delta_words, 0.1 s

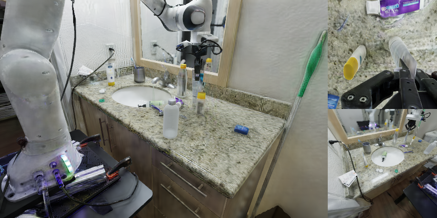R 170 243 846, 1 100 -1, 26 1 97, 3. Camera 398, 0 44 90, 100 -1 0

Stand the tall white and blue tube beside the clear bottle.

R up 75 cw 4 close 3
